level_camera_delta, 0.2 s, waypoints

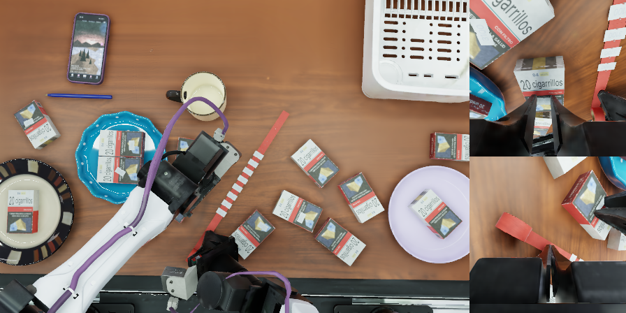R -76 825 -106, -64 67 38, -1 -50 86, 0. L -125 805 -22, 2 100 3, 74 1 -68, 19. Camera 844, -2 100 8, 100 2 0

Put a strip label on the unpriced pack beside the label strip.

R500500500500500500501 L499499498499500500487
